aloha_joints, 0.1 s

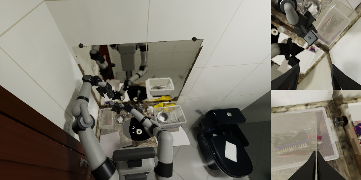R joints -24 -2 -40 -83 -8 37 -48, 499 200 120, 11 77 -63, 99 -15 -1, 2. L joints -113 27 -109 -45 35 -54 -81, 476 194 416, 0 0 -100, -58 82 0, 48. Camera -93 -5 1182, 62 -4 -79, -8 -100 -2
[-1.973, 0.473, -1.899, -0.789, 0.610, -0.949, -1.412, 0.53, -0.419, -0.032, -0.705, -1.449, -0.147, 0.642, -0.839, 0.02]

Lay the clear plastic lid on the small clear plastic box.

[-1.973, 0.473, -1.899, -0.789, 0.610, -0.949, -1.412, 0.54, -0.422, -0.055, -0.699, -1.398, -0.161, 0.604, -0.824, 0.00]
